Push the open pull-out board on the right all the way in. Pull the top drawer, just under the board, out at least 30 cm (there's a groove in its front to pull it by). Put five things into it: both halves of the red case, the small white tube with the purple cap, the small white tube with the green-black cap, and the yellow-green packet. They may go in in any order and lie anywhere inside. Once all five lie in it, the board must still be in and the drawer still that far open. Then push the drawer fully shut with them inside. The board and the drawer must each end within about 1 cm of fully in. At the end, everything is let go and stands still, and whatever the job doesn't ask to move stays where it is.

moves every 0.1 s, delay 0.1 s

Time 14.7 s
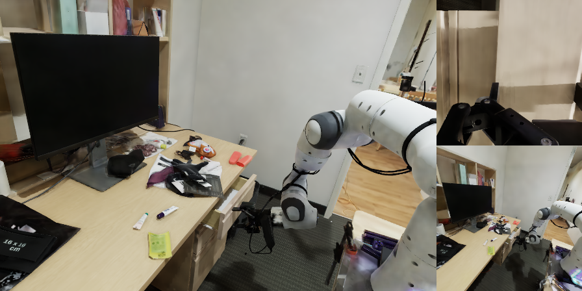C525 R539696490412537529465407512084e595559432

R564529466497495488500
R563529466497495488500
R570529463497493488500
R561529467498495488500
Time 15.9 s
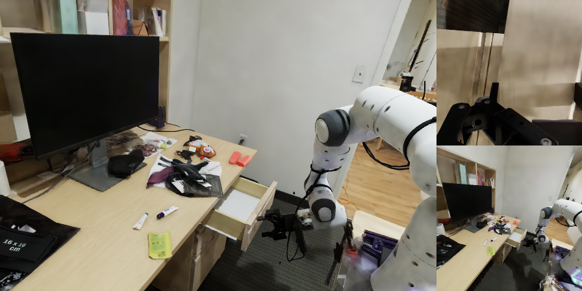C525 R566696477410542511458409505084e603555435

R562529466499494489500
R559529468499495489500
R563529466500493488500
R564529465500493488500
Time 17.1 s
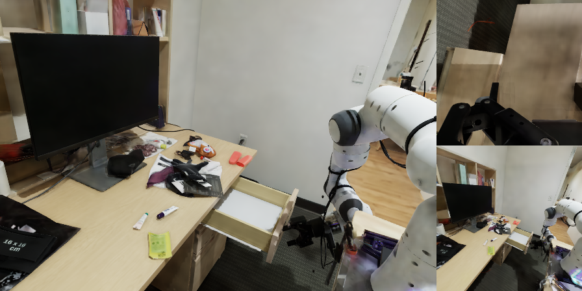C525 R589696466411546498454411500084e614554436

R536530478501497490500
R537530478501497490500
R535530479501497490500e517509499
R533530480501498491500e517509499
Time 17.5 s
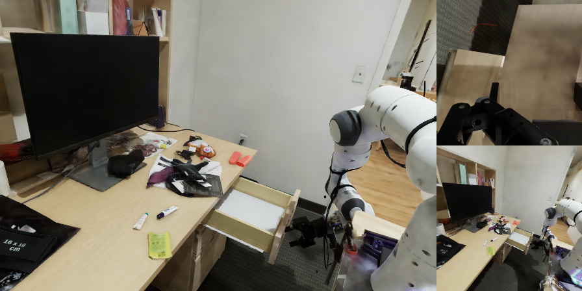C525 R591696465412547496453412499084e614553436

R530530481501498491500
R526530483501499491500
R523530485501499491500
R522530485501499491500
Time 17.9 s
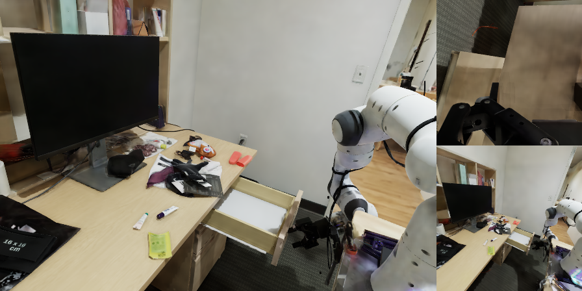C525 R593696464412547495453412498084e616553436

R522530485501499491500
R522530485501499491500
R522530485501499491500
R518518487501499492500
R514506489501499492500
R517492488500499489500
R520477486498499486500
R520457484497501481500
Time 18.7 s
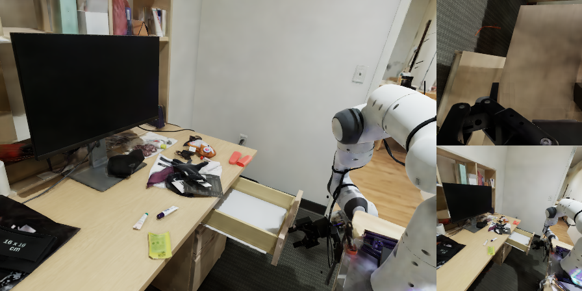C525 R596695465415553495448415498083e614548436

R515437482495503478500
R503422483494506477494
R493414483494508477494
R490432480496506484492e470410473
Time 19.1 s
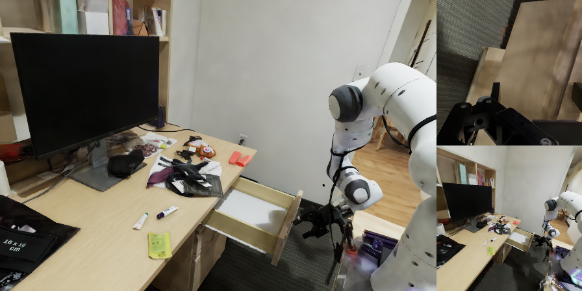C525 R600681468429571496429429503077e605530434

R484439487496507486500e474422469
R483446497496509486500
R483456507496510487500
R481462514497509488500
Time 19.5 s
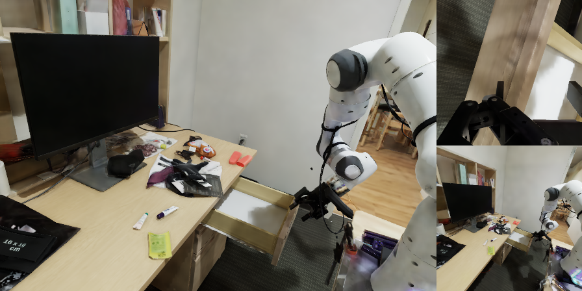C525 R594665473441581500420441511073e594511426

R481469514497508490500
R483475514497507491495
R485478516496506491495
R487481518496506491500
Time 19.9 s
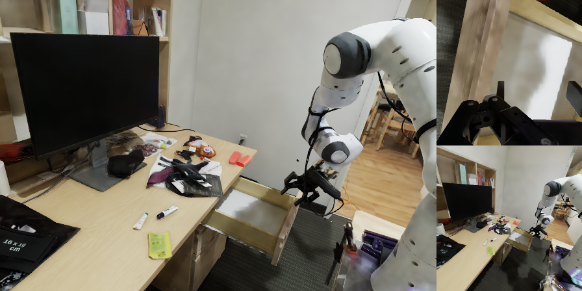C525 R586657482449586504416449519068e588504420

R487481522497506491500
R486482524497506490500
R487483524497505490500
R486484525497505490500
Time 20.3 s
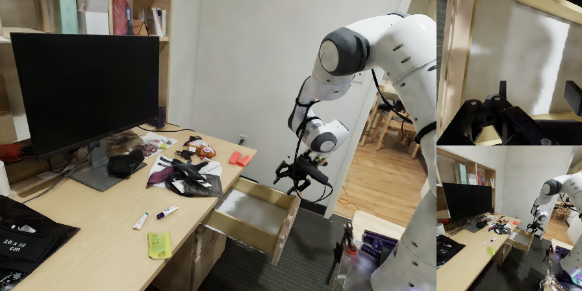C525 R579651493457590507414457526068e583502417

R486484526497505490500
R488486526497506490500
R489489528497506490494
R490492529497506489494
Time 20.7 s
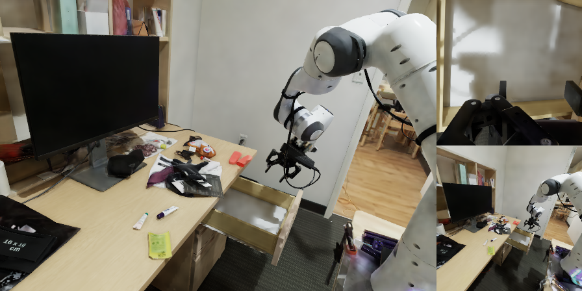C525 R571643503464593508413463533067e578503414

R491495529497505489495
R491497531497505488500
R491498532497506488500
R491499531496506488500
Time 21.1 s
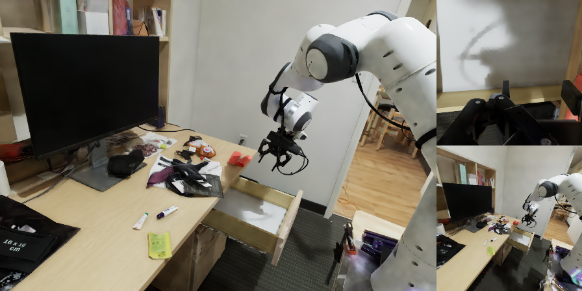C525 R565638514473596511413471539062e573506413

R491499531495505489500
R491499532495505489500
R493499532495505489500
R493500534495505489493
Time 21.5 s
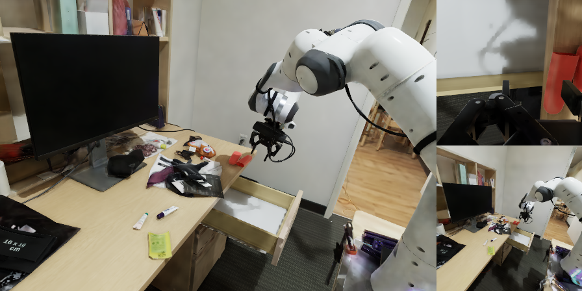C525 R557633525482598512413479545062e569513413

R494501533495505489493
R497503531495505489500
R502506524495504491500
R507515519495503492500
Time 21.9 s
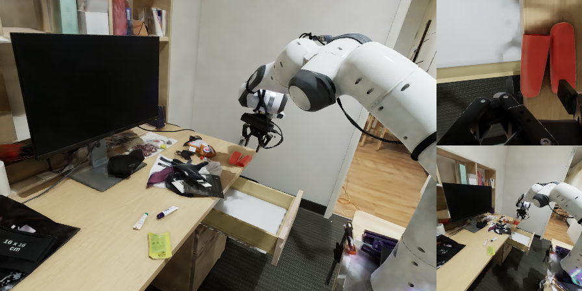C525 R550629535490599512415485551055e567522416

R512522514495502493500
R515525511495502494500
R516525509495502495500
R517522507495501495500
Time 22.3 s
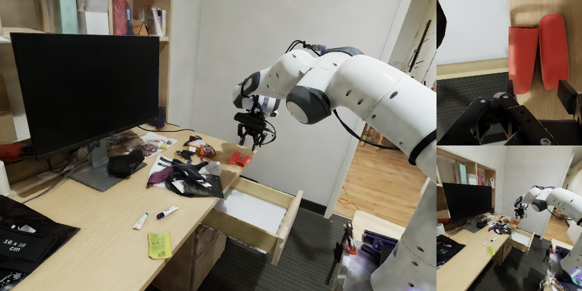C525 R548633539494599511416489553055e568529419

R517519506495501496500
R517516505496501496500
R517515505496501496500
R517515504496501496500
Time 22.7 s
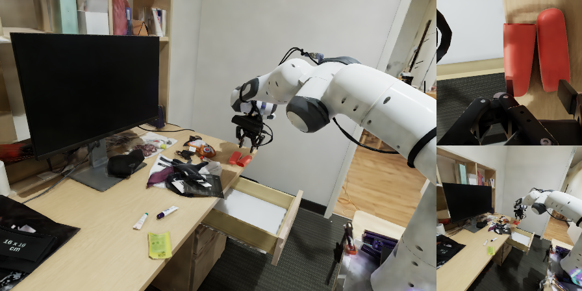C525 R546636541495599511416490554055e570535421

R518513502496500496500
R520511500496500496500
R521510499495500497500
R522508498495500497500
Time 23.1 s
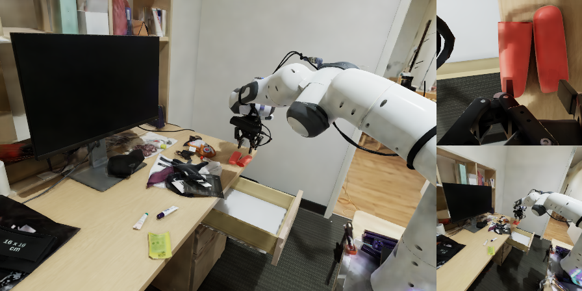C525 R545637542496599511416490554055e571537422

R522507498496501497500
R523507497496501497500
R519506498496500498500
R512505498
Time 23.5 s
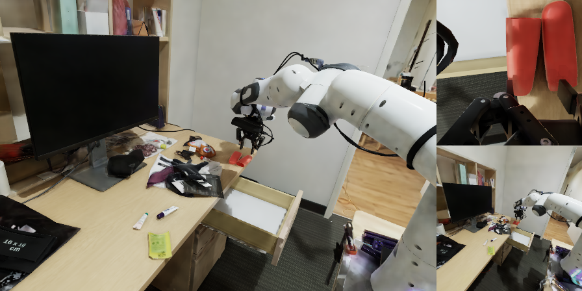C525 R550638541498600508416494555055e573538423

R504502499
R498501499
R495500498
R495500498
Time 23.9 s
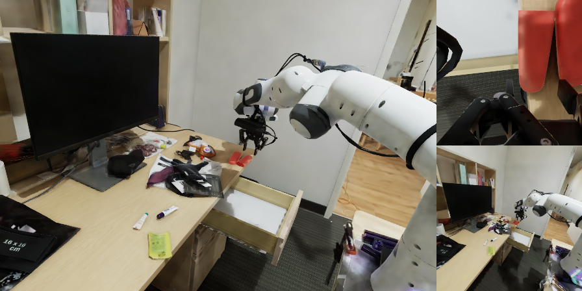C525 R552639541499600507416495554055e574539424

R498500499
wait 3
R502509503500501500500
R502516506
R503520508
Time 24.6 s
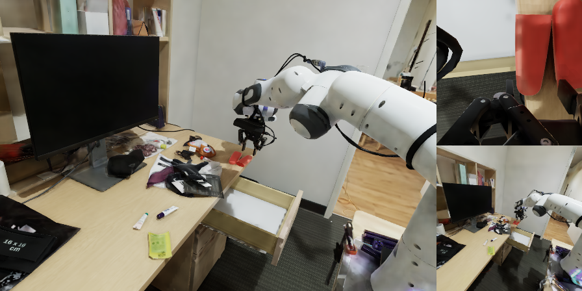C525 R551640541498600506416495554055e574540424

R503522506
R502520504
R499516501
R497510502
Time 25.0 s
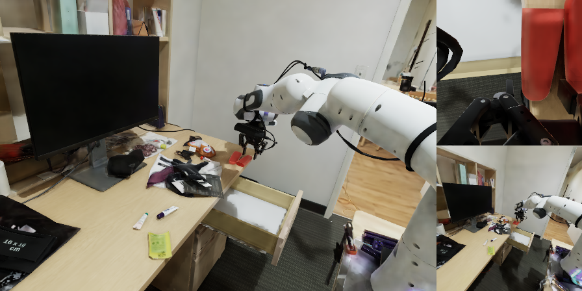C525 R553646542498600505416496554055e577544426

R497508502
R497508502502502500500
R499509501502503500500
R499511501502503501500
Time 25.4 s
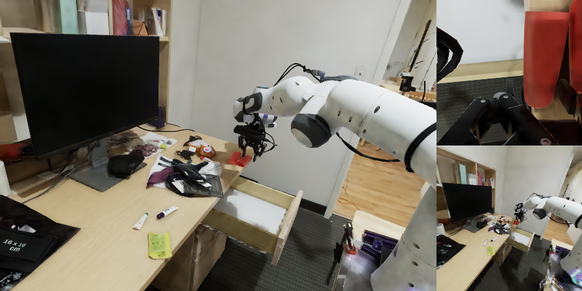C525 R553648541499600505416496554055e577546426

R499509502502502501500
R498506503503502501460
R498504504503502501460
R498503505503502501460
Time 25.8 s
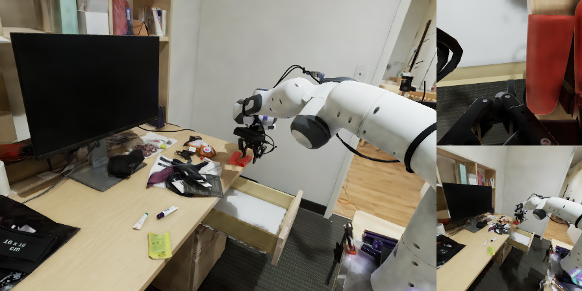C525 R553649541499600505416497554042e577547426

R499503504503502501460
R500504503502502501463
R500504503502502501464
R500504501502502501464
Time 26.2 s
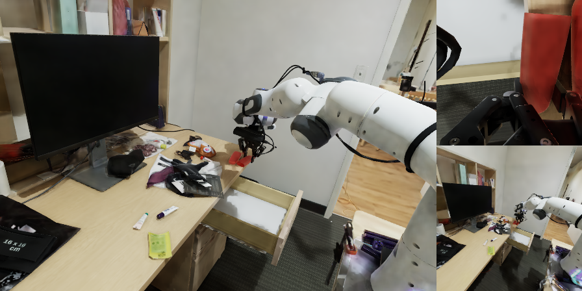C525 R552649541499600506416496554037e577547426

R500504500
R500504499
R500504498
R500504498
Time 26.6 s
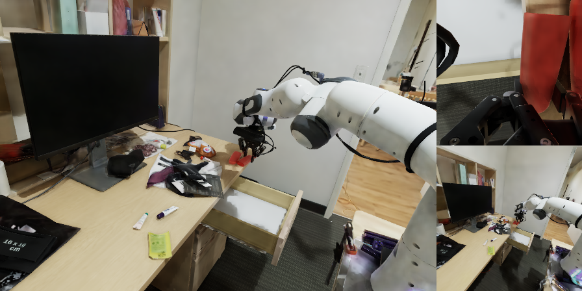C525 R552649542498600507417494555037e576546426

R500504498
R500504498
R500504498
R500504497
R500504497
R500504497
R500504497
R500504497
R500490497
R501477496
R511463489499499499490
R520449482
R531454473498496499490
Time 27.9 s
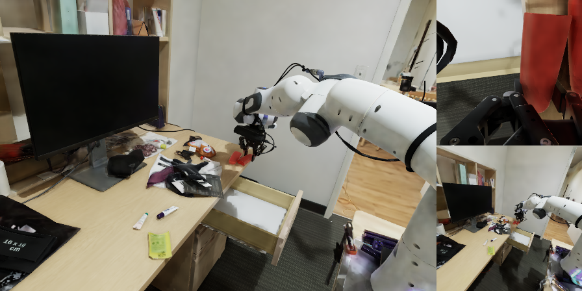C525 R554645542499600508417495555037e574541424

R537466466498495499490
R537479462497495499490
R539490459497495499490
R540494459498495499490
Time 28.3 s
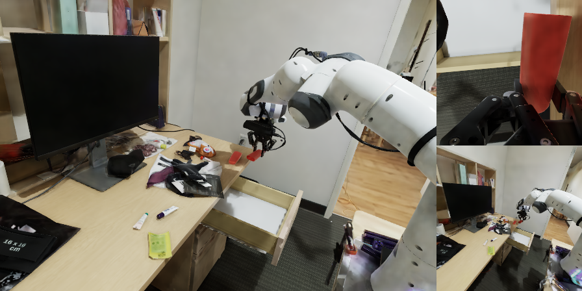C525 R565639535501600506415497553037e570530420

R538493463499495500490
R537496464499495500490e498463486
R535500466499494500490e501467489
R530502469499495501490
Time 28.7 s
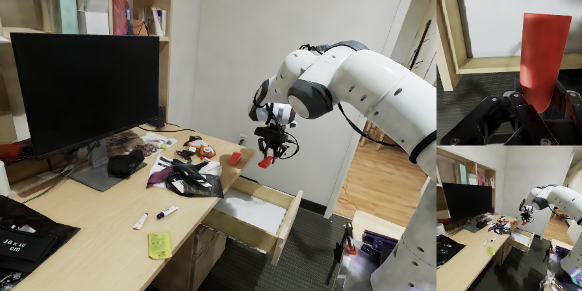C525 R577642527503600506413500550037e568523417

R522512474499495501490
R515521479499496502490
R509524485500496502490
R505530493500497502490
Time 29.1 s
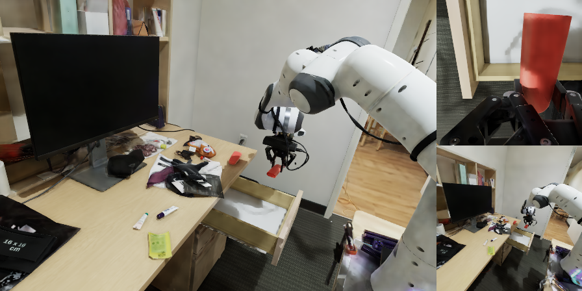C525 R583649519504600504412502547037e568522417

R504535500501497502490
R502536505501498502490
R501540508501498502490
R500542512501498502490
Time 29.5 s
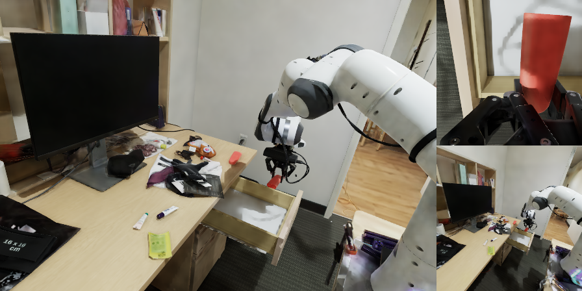C525 R585661515504600503412502547037e569528419

R499540514502498502490
R498542515502497502490
R498543516502497502490
R497541516502497502490
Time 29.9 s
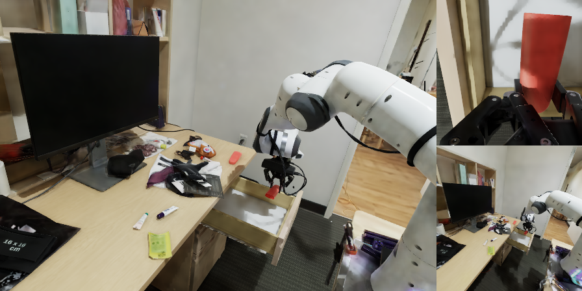C525 R585674515504600503412502547037e570537421

R498543516502498502490
R497541516502498502490
R497538516
R497528516
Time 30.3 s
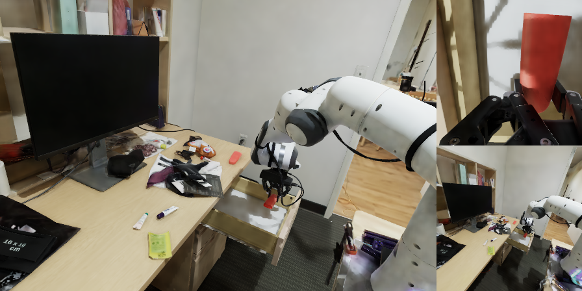C525 R585687515504600503411502546037e573547423

R496523515
R495518515e518521508
R495516514e518518508
R496513514
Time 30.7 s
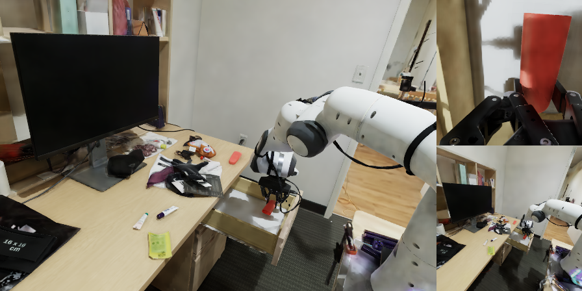C525 R585695516503600503411501545037e575554424

R499510513
R500508513
R499508512
R499508511
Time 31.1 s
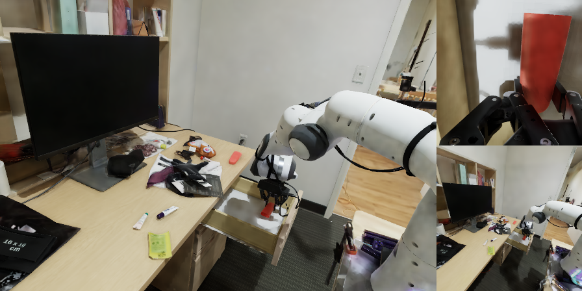C525 R585698516502600504411500546037e578557425

R499507510
R499505510
R500502510e512504505
R500499511e511502505
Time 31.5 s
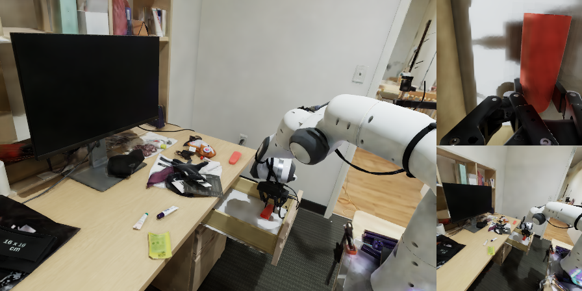C525 R585701516502600504411500546037e579560425

R500497510
R500496510
R500495510
R499496507
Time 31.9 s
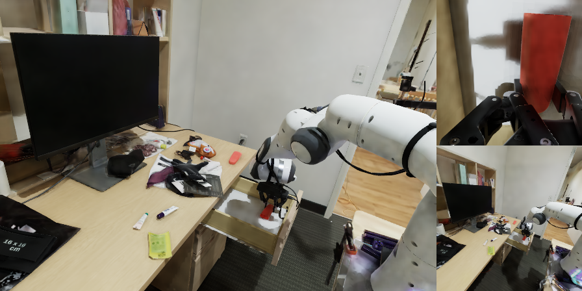C525 R585701518502600504411500545037e580560426

R499498504
hold
hold
R500501498
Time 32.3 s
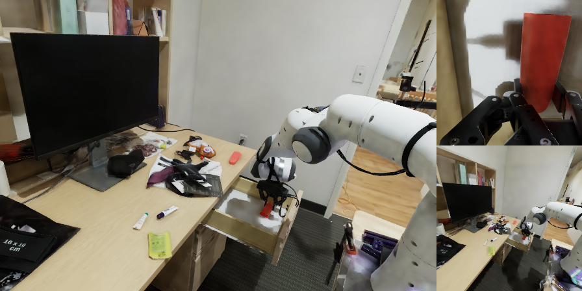C525 R585700519502600505411499545037e581560426

hold
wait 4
R501500499499500500519
R500500499499500500519
R500500499499500500519
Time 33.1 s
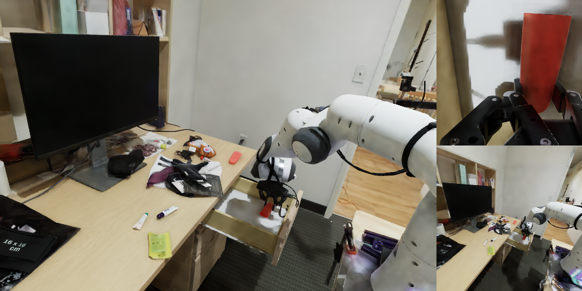C525 R584700519502600505411499545044e581560426

R500499500500500500512
hold
hold
hold
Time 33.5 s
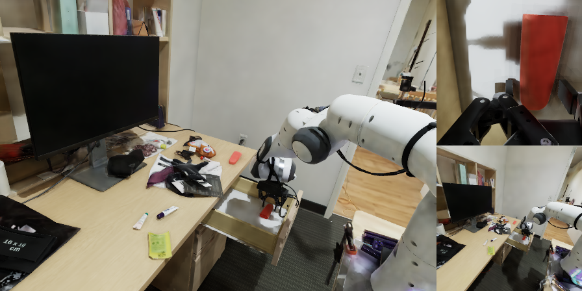C525 R584700519502600504411500545056e581559426

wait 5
R501485500
R501471500
R500452499
R500438495
R500427490
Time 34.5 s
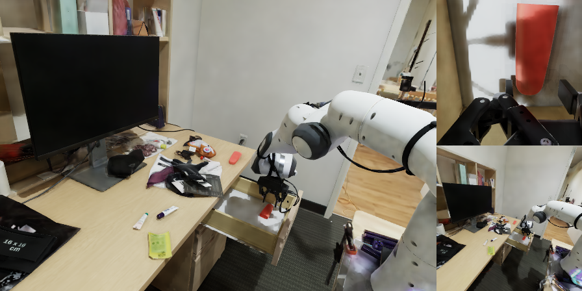C525 R585692523502600507411498546056e580553426

R499423485497499499500
R500421480497499500500
R500422478496499500500
R499423477497498500500
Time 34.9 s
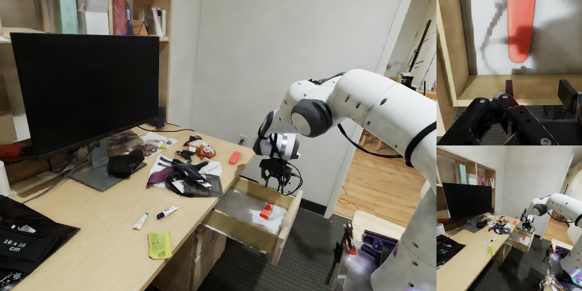C525 R584670525502600507412498547056e576536425

R498424479497498500500
R487428483498497500500
R477432488499496500500
R468447492499496500500e493461481
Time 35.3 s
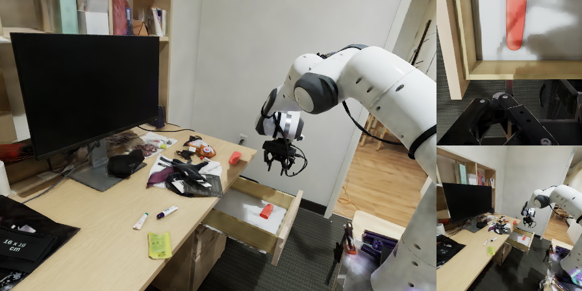C525 R581648525502600507411498545056e573522420

R463461496500496500500e493475485
R463473499500497500500
R462483503501497500507
R459488509502497499507
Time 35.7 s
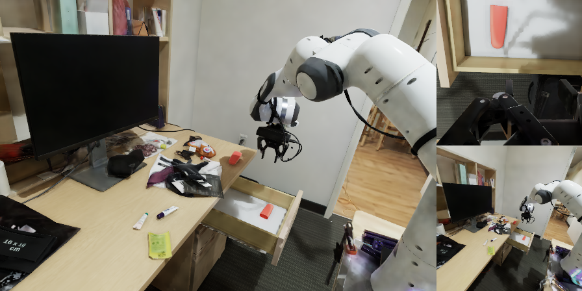C525 R570637526501600508409497541058e571515416

R458490512502497499505
R455492515502496499500
R455495517503496499500
R456498519503496499500
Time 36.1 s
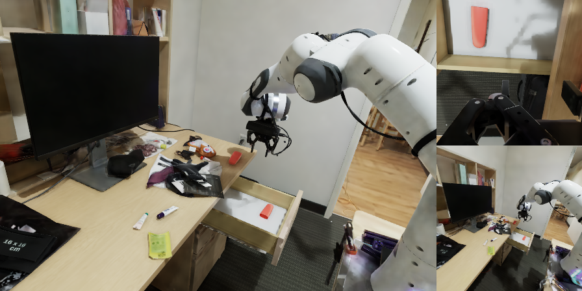C525 R557632529500599511408496538063e569517415

R455499519503496499506
R456500519503496499506
R458501518502496499500
R466502515502497499500
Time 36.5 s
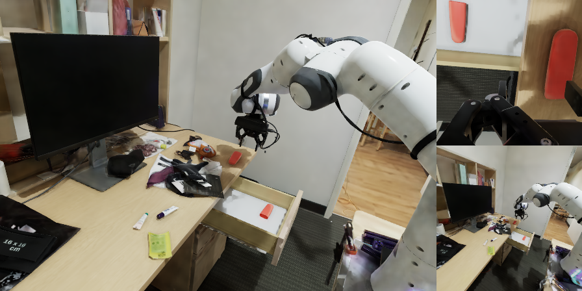C525 R545630534499599514406494535069e568521416

R474510512501498499500
R482516511501498499500
R487520509
R489520508
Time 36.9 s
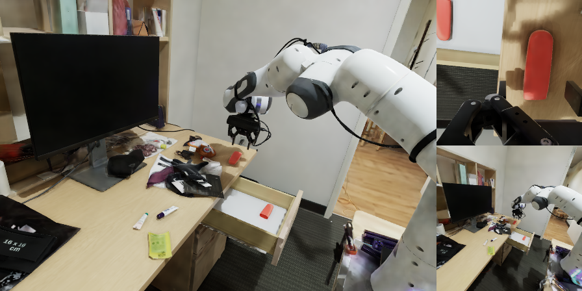C525 R539632537500599515406494533069e567527417

R489518506
R489515505
R488513505501499500500
R488512504
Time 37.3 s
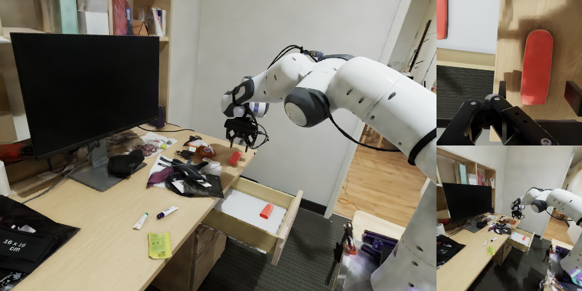C525 R537636538500599516406495533069e568532419

R488512504
R490510503
R492508502
R494506501
